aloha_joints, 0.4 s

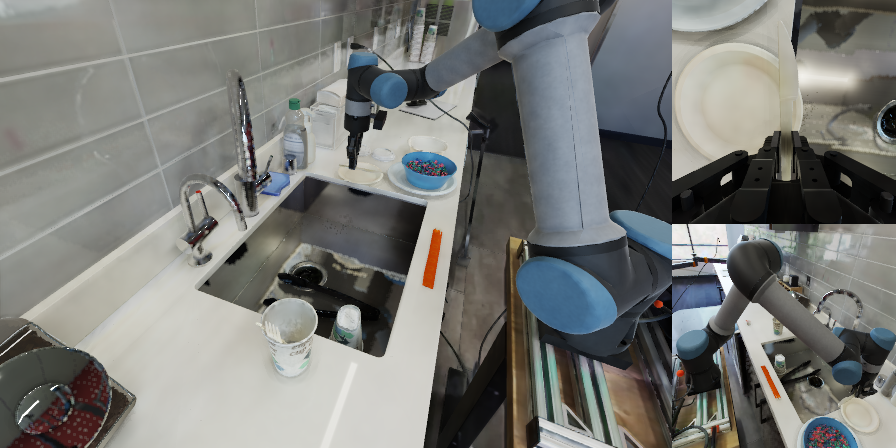R joints -220 -56 90 -125 -90 -228, 595 -325 73, 0 0 -100, -14 99 0, 10. Camera 306 551 532, 28 -74 -61, -92 -39 5
[-3.842, -0.972, 1.570, -2.173, -1.566, -3.986, 0.11]

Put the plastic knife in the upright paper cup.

[-3.849, -1.177, 1.721, -2.128, -1.402, -4.076, 0.00]
